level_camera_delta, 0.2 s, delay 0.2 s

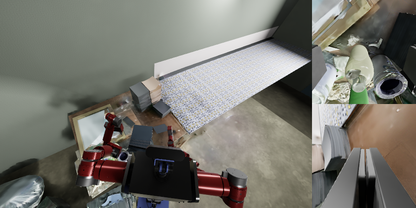R 204 1261 667, 12 55 82, 19 80 -57, 1. L -341 1102 541, 3 100 0, 99 -3 -11, 78. Camera 1370, 2 77 63, 100 -3 0

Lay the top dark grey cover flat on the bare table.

R498517493497491506514 L500500500500500500499
